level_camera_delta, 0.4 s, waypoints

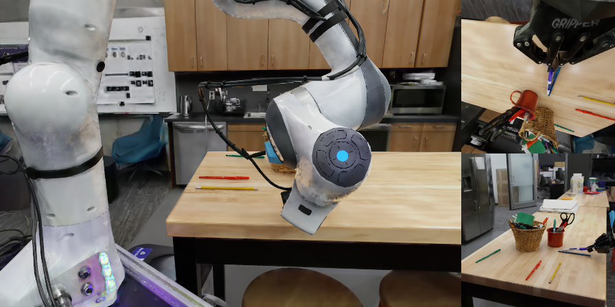R 174 277 614, 13 53 84, -98 22 1, 11. Camera 306, -1 26 96, 100 2 0

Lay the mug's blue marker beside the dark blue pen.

R508503499501500502489
